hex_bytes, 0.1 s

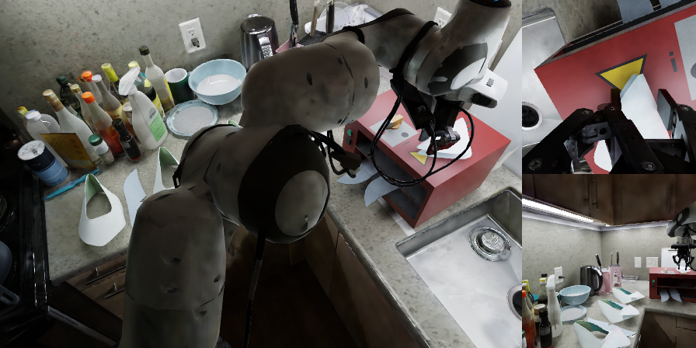R 330 632 552, 1 100 1, -14 -1 99, 39. Camera 862, -8 79 61, 99 10 0

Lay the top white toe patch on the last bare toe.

8B580B7DF800800800FFF
